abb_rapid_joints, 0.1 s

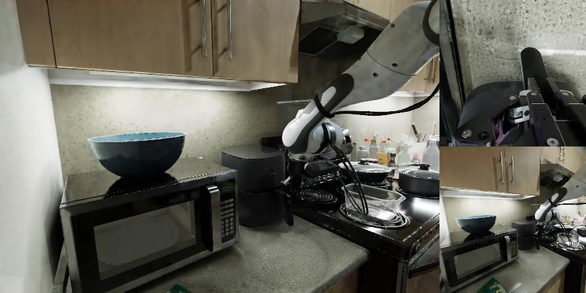R joints -14 26 -1 -110 8 146 -18, 650 -169 137, 19 1 -98, 4 100 2, 15. Camera 167 500 468, 81 -57 -15, -58 -81 -3
MoveAbsJ [-14.4,25.7,-1.0,-110.1,7.8,146.0,-17.9], vmax, fine, tool0;
g_MoveTo 14.8;

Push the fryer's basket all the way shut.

MoveAbsJ [-12.7,29.7,-2.0,-104.2,5.7,143.8,-15.0], vmax, fine, tool0;
g_MoveTo 14.4;
